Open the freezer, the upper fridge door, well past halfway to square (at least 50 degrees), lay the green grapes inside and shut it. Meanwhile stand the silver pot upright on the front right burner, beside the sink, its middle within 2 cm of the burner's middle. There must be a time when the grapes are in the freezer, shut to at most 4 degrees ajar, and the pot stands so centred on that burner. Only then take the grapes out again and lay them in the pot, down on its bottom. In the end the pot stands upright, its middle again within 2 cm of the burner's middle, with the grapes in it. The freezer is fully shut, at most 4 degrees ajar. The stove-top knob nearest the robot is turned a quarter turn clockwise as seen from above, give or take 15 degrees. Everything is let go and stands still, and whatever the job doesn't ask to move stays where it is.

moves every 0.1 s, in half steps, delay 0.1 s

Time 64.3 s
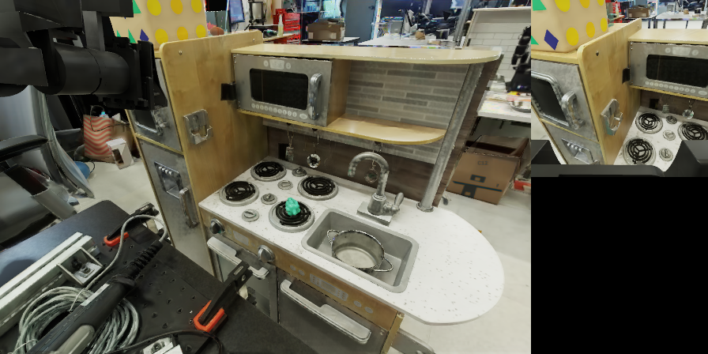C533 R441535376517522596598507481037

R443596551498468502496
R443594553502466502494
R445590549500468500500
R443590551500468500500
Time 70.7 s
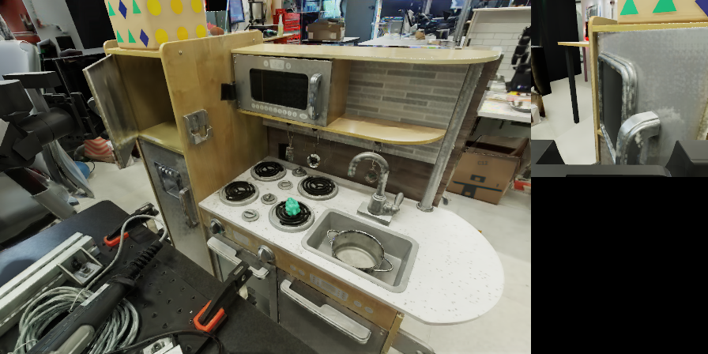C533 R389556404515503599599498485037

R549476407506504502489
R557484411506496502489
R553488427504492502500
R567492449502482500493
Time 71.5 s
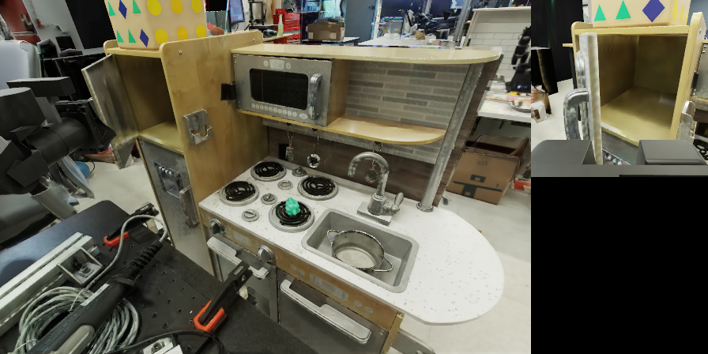C533 R411556389502502600600499498000

R528482514504454500500
R522490524502452500500
R504498542500450500500
R485498552500450500500
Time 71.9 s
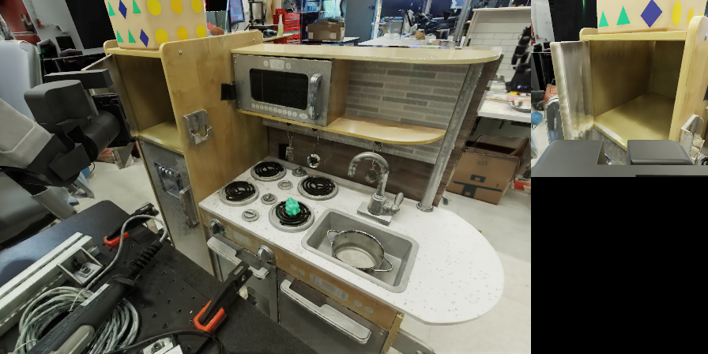C533 R415555396480501598598500520000

R459494548502454500500
R454492538502460500500
R442494507502474500500
R426496485500484502500
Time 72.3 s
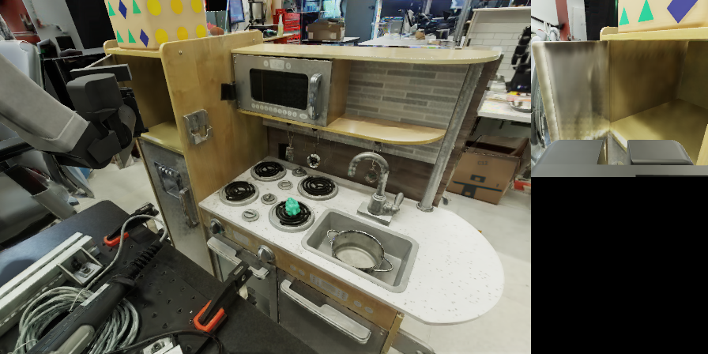C533 R410554403464500593593499536000

R434498477500492502500
R438500467
R452492467502508502500
R454486468502512502500
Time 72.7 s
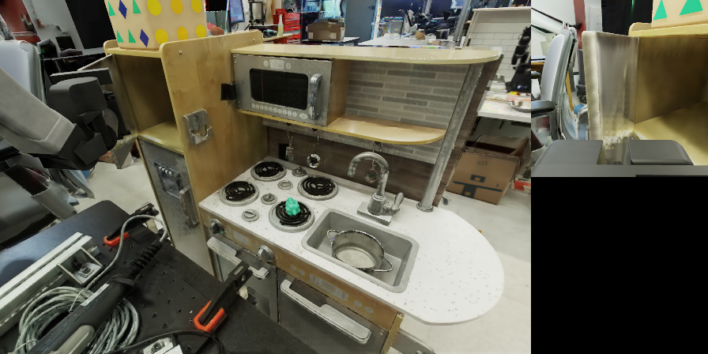C533 R397557401459501591591500541000

R458480474502512502500
R472478478502514502500
R484476480504514502500
R492476482504514502500
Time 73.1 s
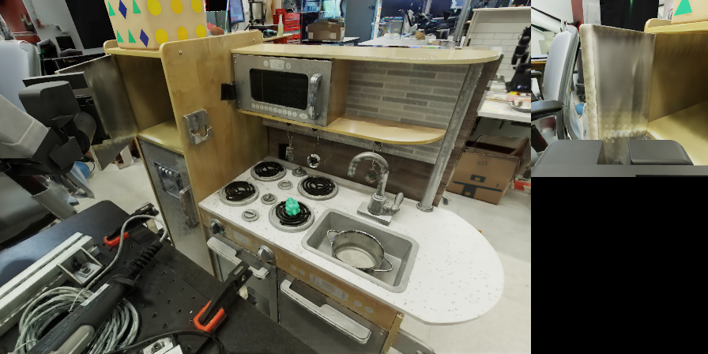C533 R388557399461502592592500539000

R494478482504512502500
R496478482504512502500
R496476482506510502500
R496476482504510502500
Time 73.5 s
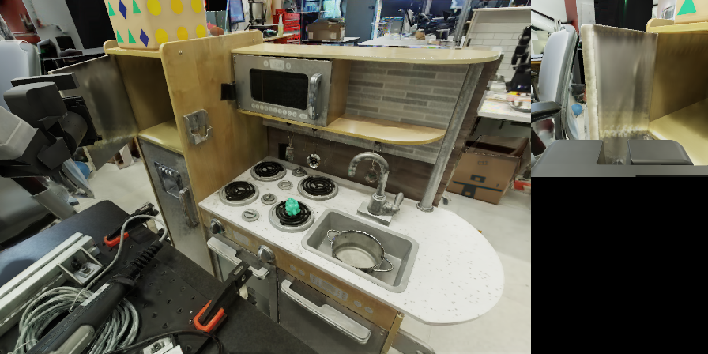C533 R385557399465502594594500535000

R496476482504508502500
R500476482504508502500
R504478482504506502500
R508478482504506502500
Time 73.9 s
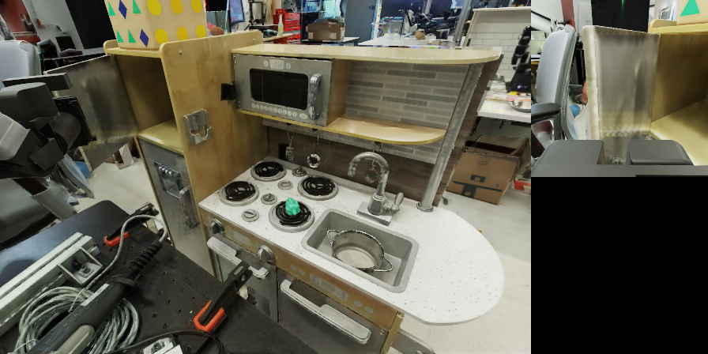C533 R383557399466502594594500534000

R510478482504504502500
R510478482504504502500
R510478482
R508480488
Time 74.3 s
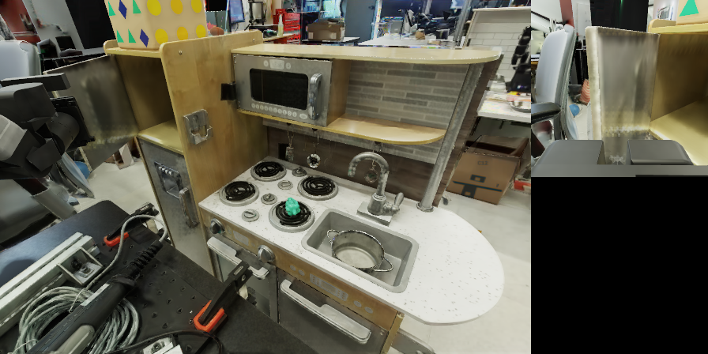C533 R383556397467502594594500533000

R508488494
R508498498
R506502500
R504502500
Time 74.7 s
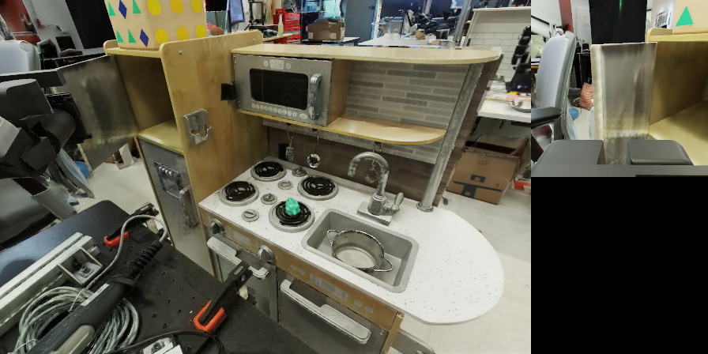C533 R384554396468500595595500532000

hold
R520504498496506498500
R536504498492510498500
R562506495486516496500
R586508495482522496500
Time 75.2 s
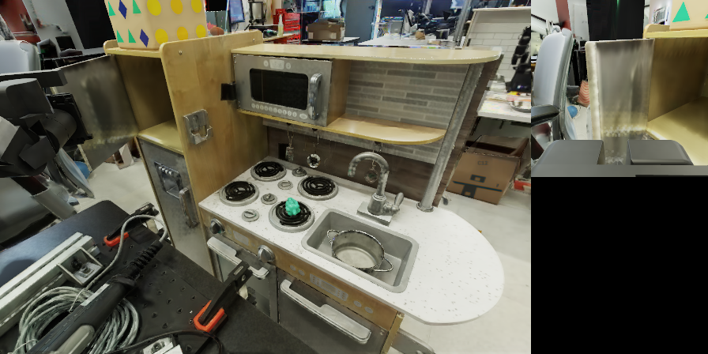C533 R387555396471505595596502529000

R592506495482524494500
R592508495484522494507
R590508495488520492507
R594506497488520492505
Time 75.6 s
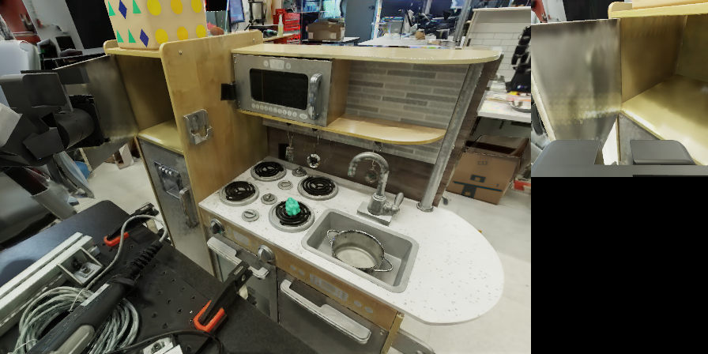C533 R401559393483517597599504517004

R568500501492514492500
R568498501496510492512
R574496503496508492512
R588502499494508494506
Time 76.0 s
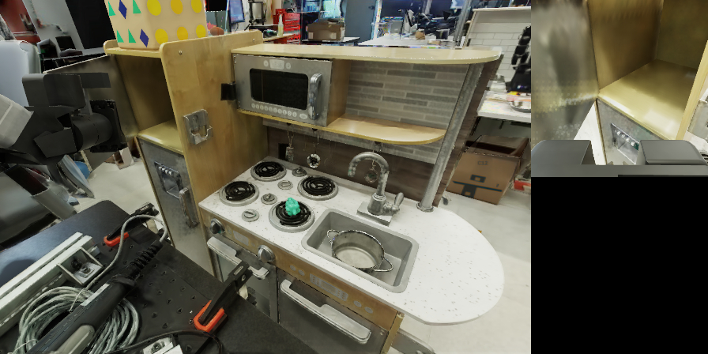C533 R413563390492526596600503507018

R564494505498504494500
R558494507500500494512
R560502505498498494513
R576514501494500494507
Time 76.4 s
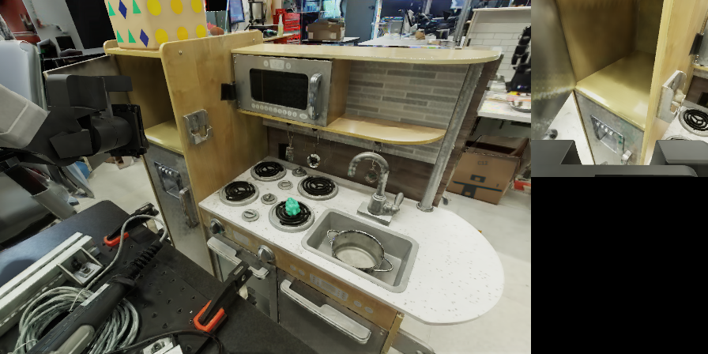C533 R424565388498529596600503501031

R558512505496498496500
R556522505494496496512
R560534501490496498513
R578542497488498498507
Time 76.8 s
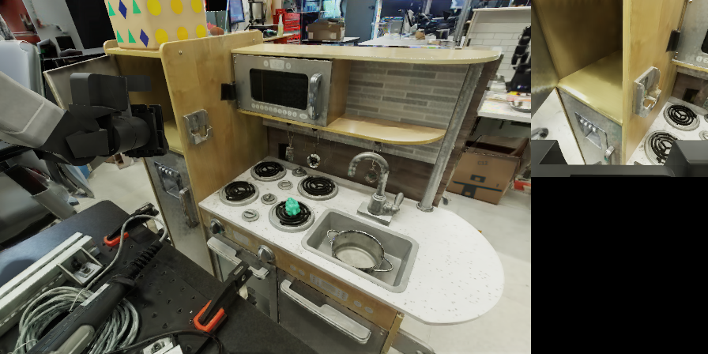C533 R434566386501532595600502498044

R560532503492498498500
R558532505494496496504
R560534505492496498500
R578544499490498498500
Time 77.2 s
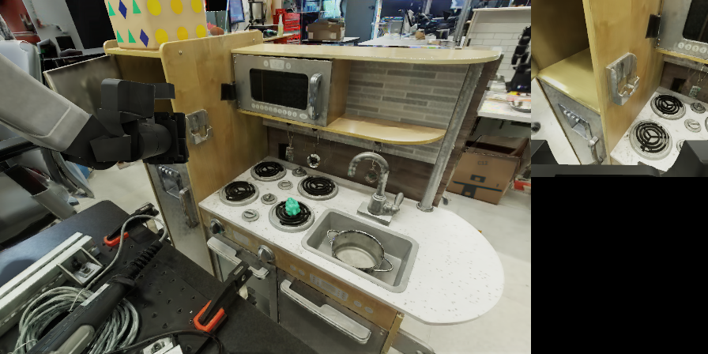C533 R445571384504536593600502495047

R562536501492496498500
R560536503494494498505
R562538507494494498505
R576546505494494498500
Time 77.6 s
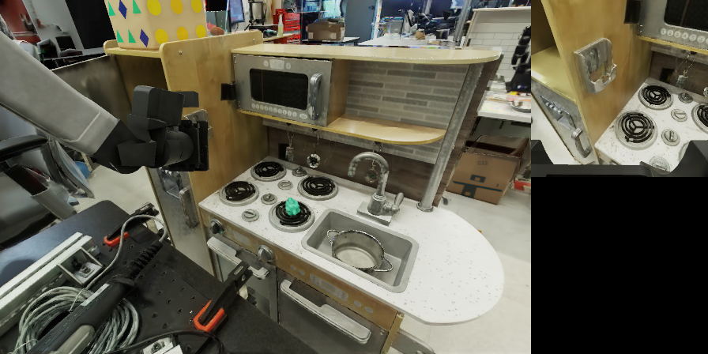C533 R457576382507540591600501492051

R560540503494494498500
R558544505496494498506
R560546511496492498506
R574554509496492498500
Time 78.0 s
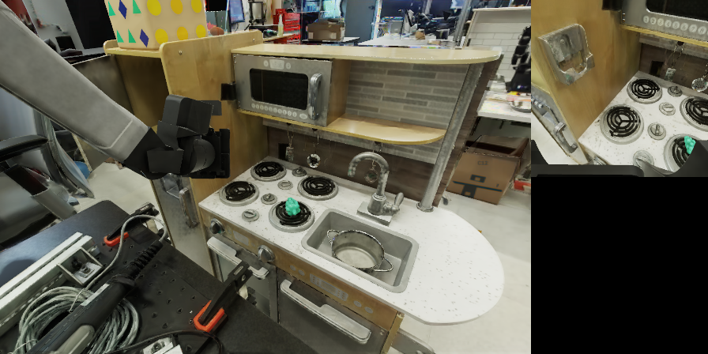C533 R467581382508542590600501491056

R558546505496494498500
R558548505496492498505
R560550511498490500506
R574558511498490500500
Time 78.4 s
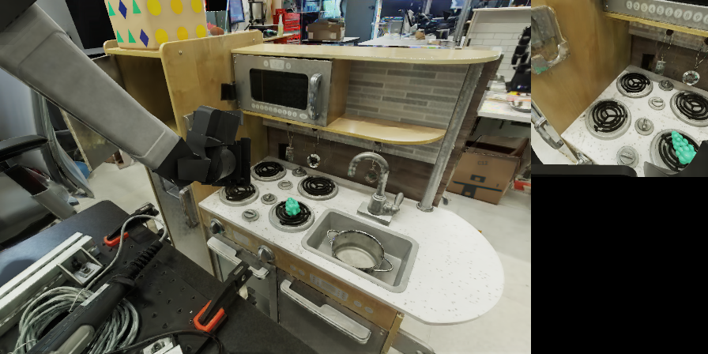C533 R477587383507544590600500492060

R556552505498492500500
R554552505498490498506
R556554509498490500506
R570562511498490498500
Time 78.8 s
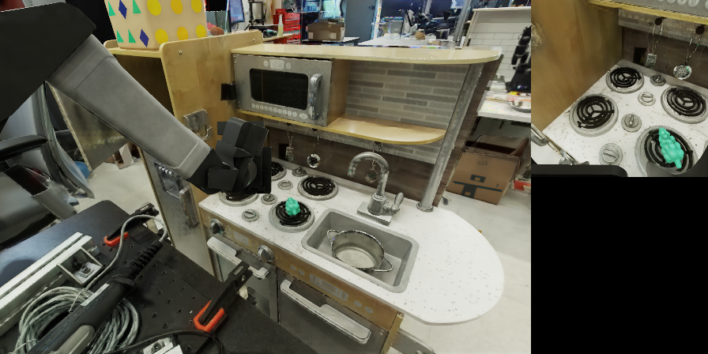C533 R485592383506545589600501493066

R556554503498492500500
R556556501498492500500
R558556505500490500500
R562558507500490498500
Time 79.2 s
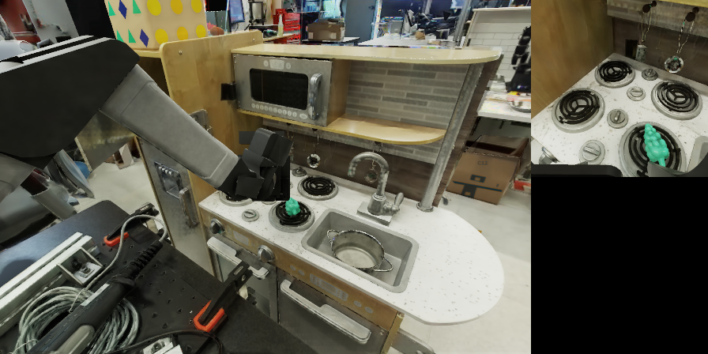C533 R496599384505546589600501493066

R550554501500492500500
R540550500498492500500
R534544502500492500500
R532542504500492498500
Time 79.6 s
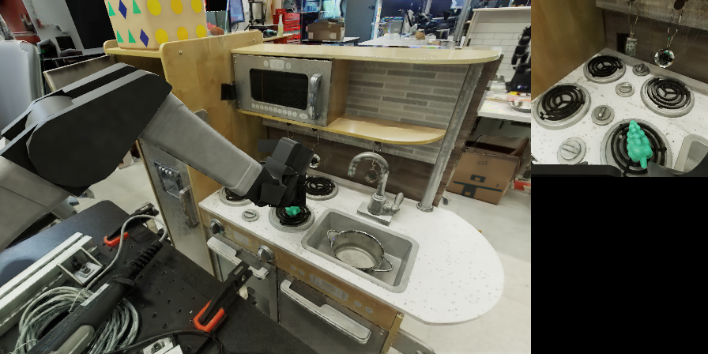C533 R503604384505547588600500494066

R528542500500492500500
R524542496500494500500
R520540496
R518540496
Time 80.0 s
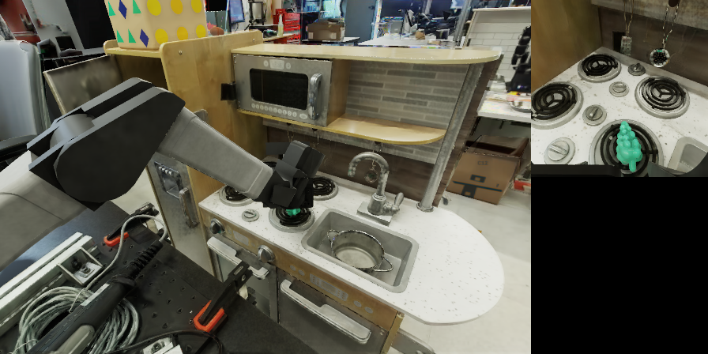C533 R506605384505547588600500495066

R516540496498494502500
R516540496498494502500
R514536494
R510534494
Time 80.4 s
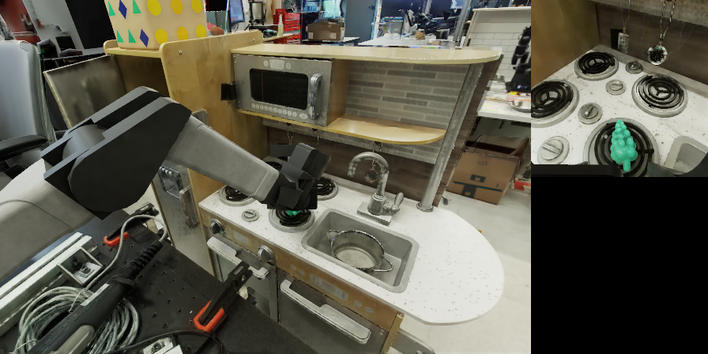C533 R509607385504547588600500496066

R504532494
R502532496
R502532496
R502532496
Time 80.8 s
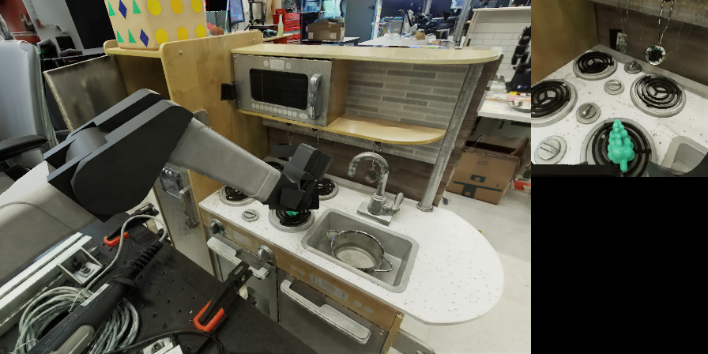C533 R509607385504547588600499496066

R498530492
R498518494
hold
R502496502
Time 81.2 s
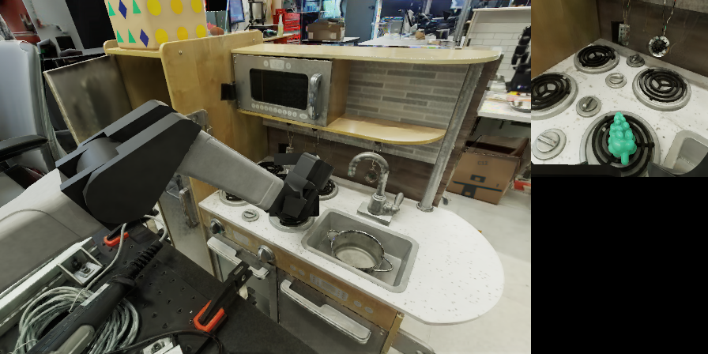C533 R509611383502548588600501498066

R502496504
hold
hold
hold
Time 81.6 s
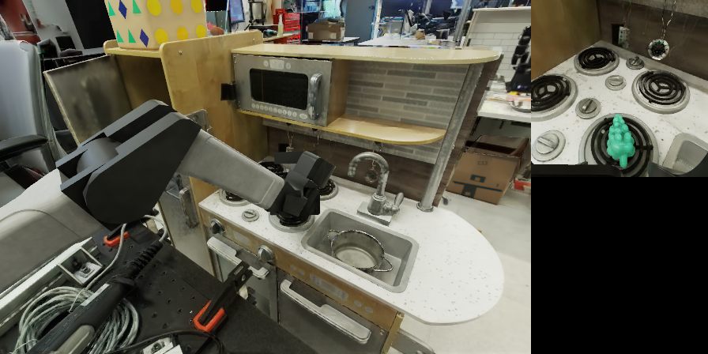C533 R510611384502547588600500498066

hold
R500516512
R500530522
R500542534
R498544534
R492538538
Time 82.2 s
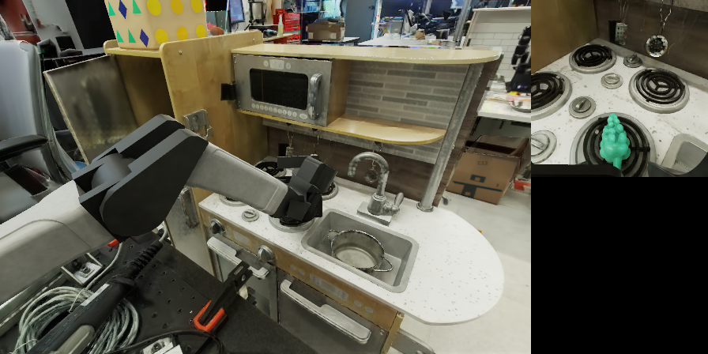C533 R512616386502547588600500498066

R490520532
R492510532
R496506530
R498506530
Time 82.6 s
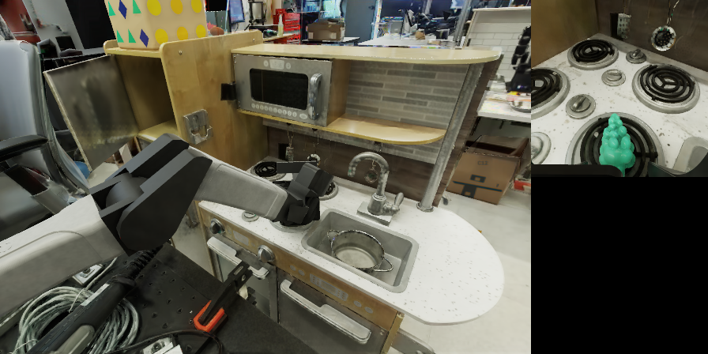C533 R511620390501547588600500499066

R494512526
R490512522
R490512522
R492510524
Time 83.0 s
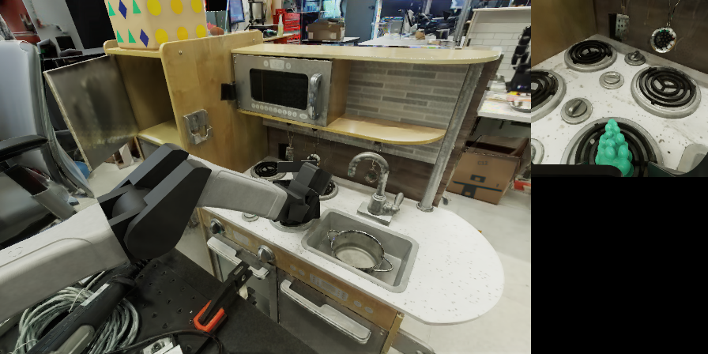C533 R511621392501547588600500499066

R494506526
R492504520
R490502516
R492502512500504502495
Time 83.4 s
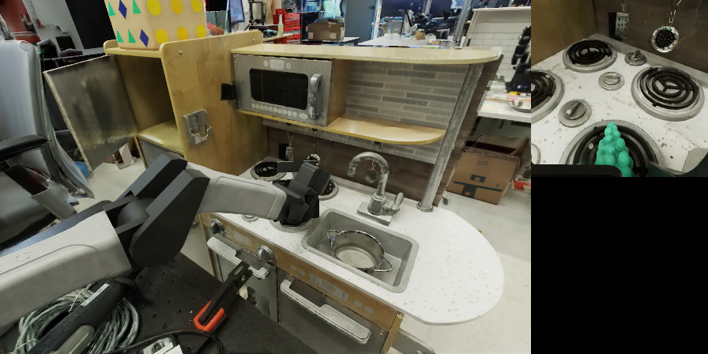C533 R511622394501547588600500499066

R492502512500504502495
R492502512498504500490
R492502510498502500490
R492502508498502500495
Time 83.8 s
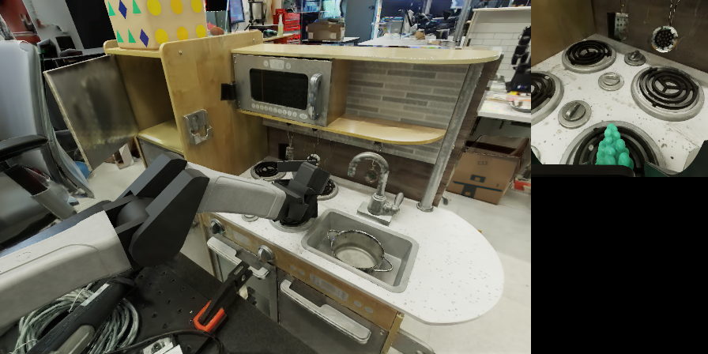C533 R511622395502547588600500498048

R494502506500500500490
R498502502500500500490
R500502498500500502490
R500502498500500502490
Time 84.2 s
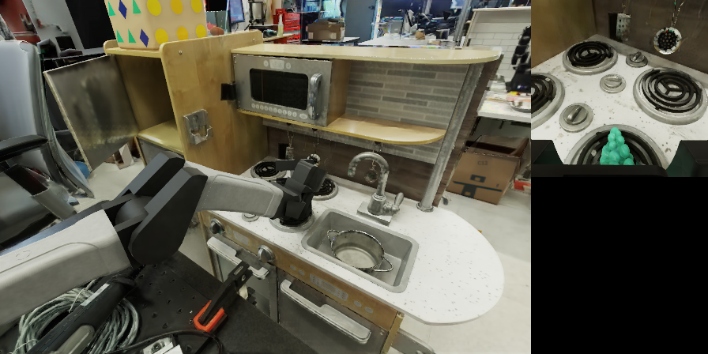C533 R510622396502547588600500497038

R500502498500500500495
R500502498500500500490
R500502498500500500495
R500502498500500500495
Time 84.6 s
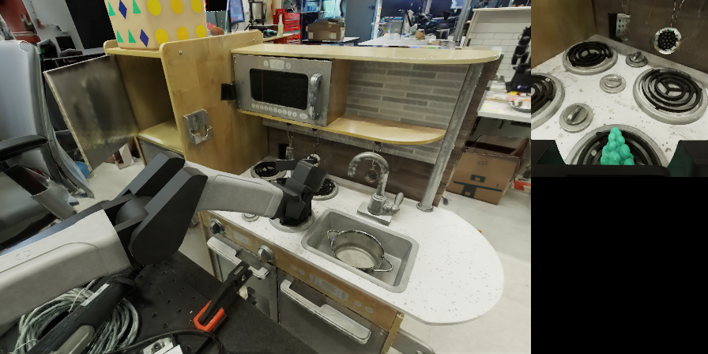C533 R510622396502547588600500497036

R500502498500500500495
R500502498500500500505
R500504498
R498504496
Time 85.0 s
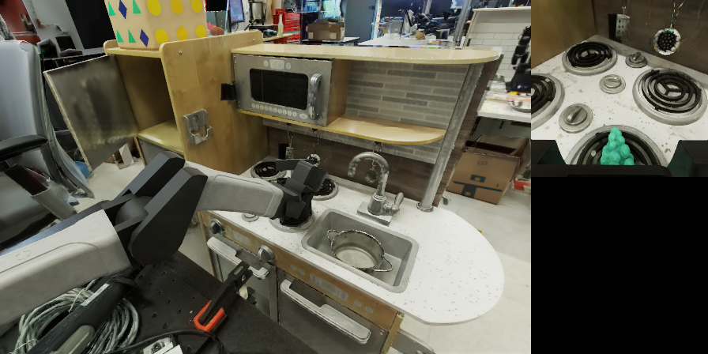C533 R511622396503547588600500497036

R500504496
R498504496
R498502496
R498502496
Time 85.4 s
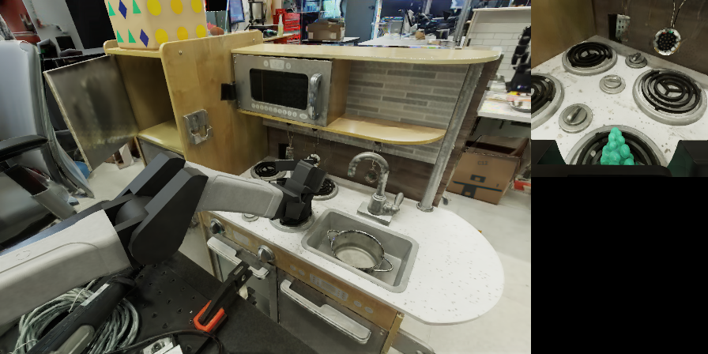C533 R511622396503546589600499497036

R498502498
hold
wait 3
R498492498
R500480498
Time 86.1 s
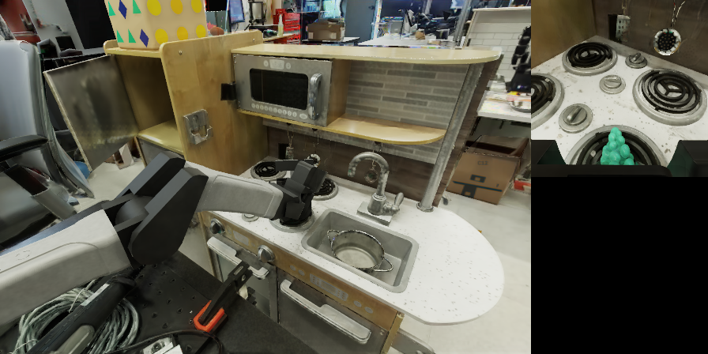C533 R510622396502546589600500497036

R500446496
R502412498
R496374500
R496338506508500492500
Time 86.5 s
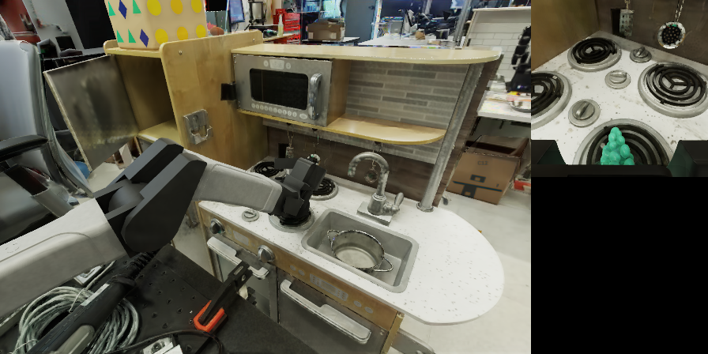C533 R506619391499552585600507497036

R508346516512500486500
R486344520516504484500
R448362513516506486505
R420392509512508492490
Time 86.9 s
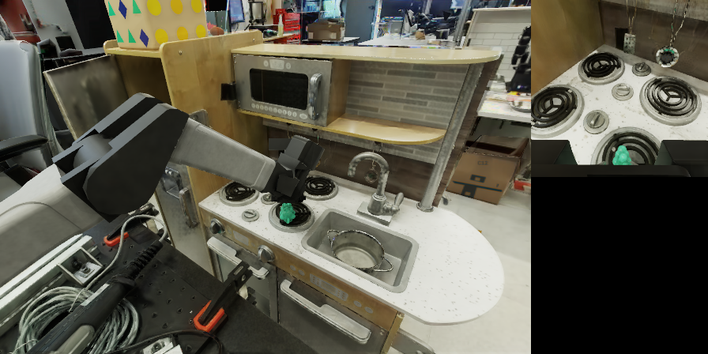C533 R502604390503550587600503495031

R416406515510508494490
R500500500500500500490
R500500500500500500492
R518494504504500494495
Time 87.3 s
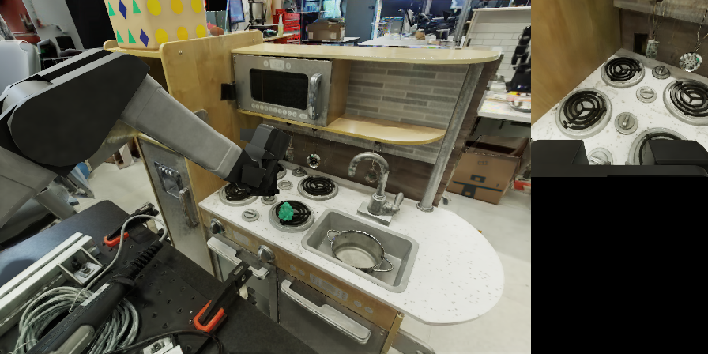C533 R491602389501552586600506495000

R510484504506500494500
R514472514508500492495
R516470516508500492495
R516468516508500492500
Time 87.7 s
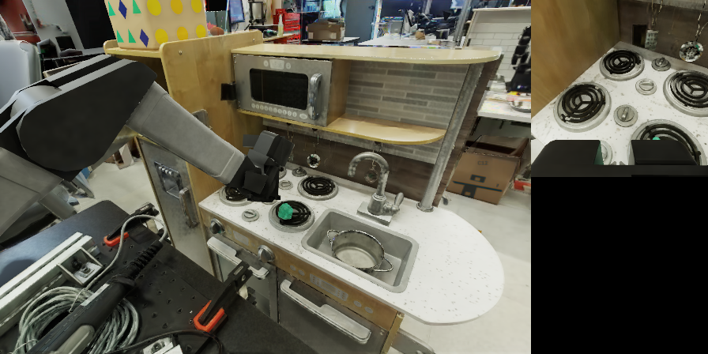C533 R490604388501552585600507495000

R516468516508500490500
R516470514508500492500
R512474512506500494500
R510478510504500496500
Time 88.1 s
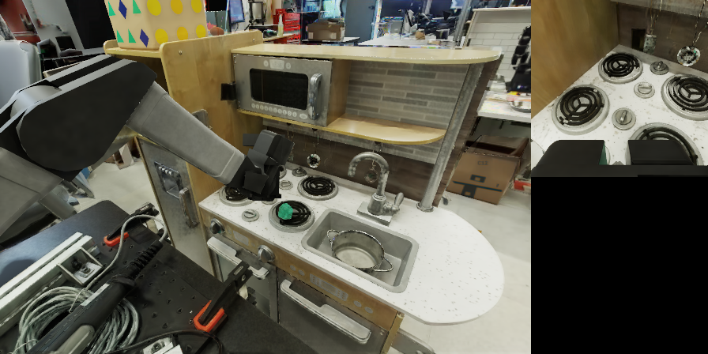C533 R491603388502551586600505495000

R510478510504500496500
R522484502506500494523
R534490494506498492523
R550502481508498492540
R558516469506496492532
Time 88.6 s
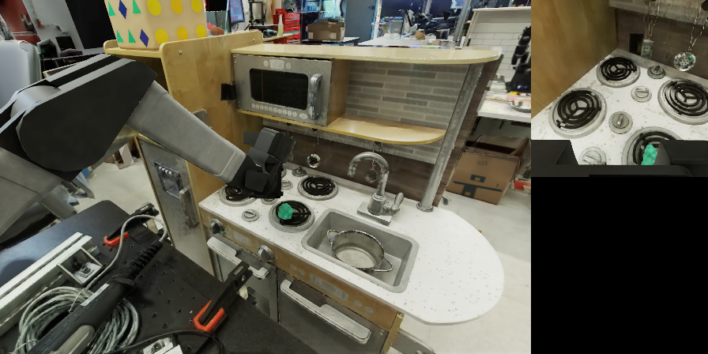C533 R494600389504548587600502495035

R554532463504496494522
R530546470
R514558474500492502511
R506560480500492504512
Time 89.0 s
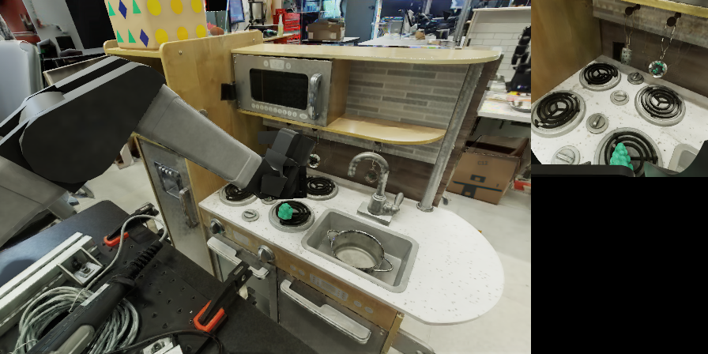C533 R504600385507545589600497494067

R510554480500492502508
R514548478
R512544480
R508542482
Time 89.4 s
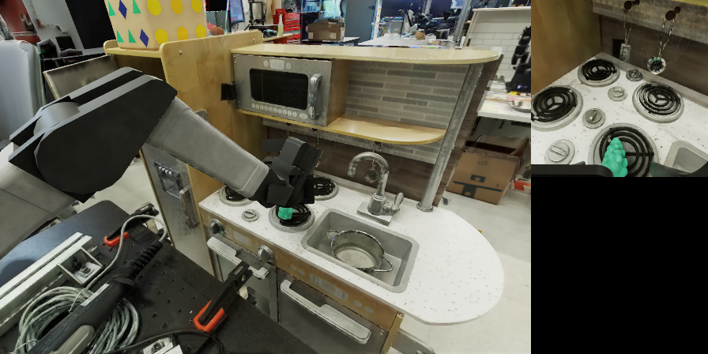C533 R507601383507544590600495495071

R504546484500496504500
R502550482498496504500
R502554480498496506500
R500550482498496506500
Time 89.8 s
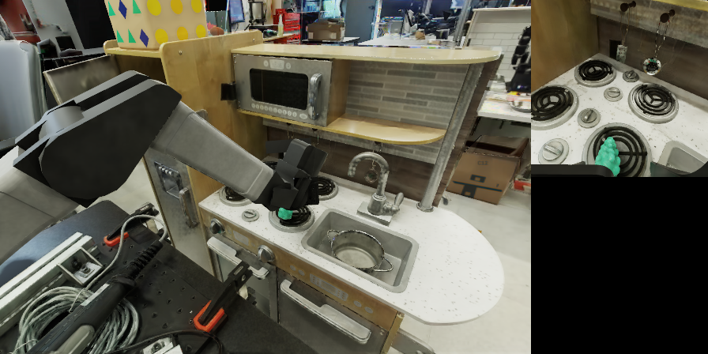C533 R508602382507543590600494495071

R496544486498496506500
R494542488498496506500
R492540490498496506500
R492540490498496506500
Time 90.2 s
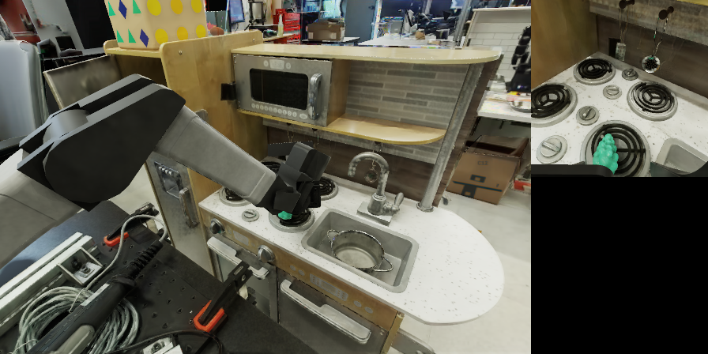C533 R509602381506543590600495495071

R494542490498496506500
R494538490498498506500
R496524492
R498506498
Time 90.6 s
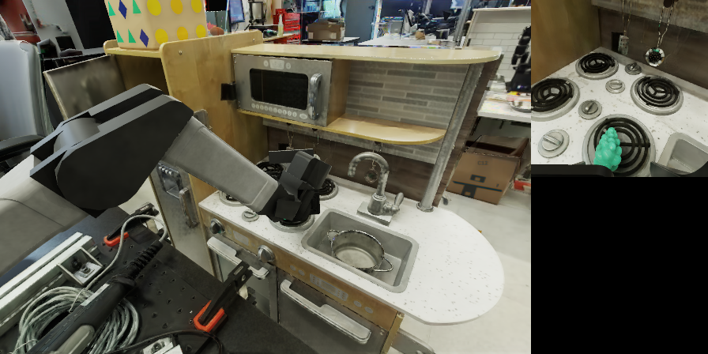C533 R508608380504544590600497497071

hold
hold
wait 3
R492508504498506500500
R486518508496512502500
